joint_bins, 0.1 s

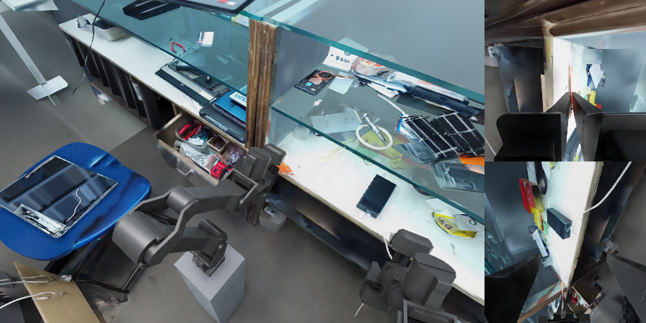R joints 22 43 22 -13 0 98, 256 -114 521, 77 32 -55, -56 -9 -83, 84. L joints 2 63 14 18 -2 -90, 313 234 472, 86 5 -51, 51 2 86, 2. Camera -118 4 1126, 47 39 -79, 64 -77 0

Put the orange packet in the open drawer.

128 128 128 128 128 128 255 136 121 136 100 128 121 0
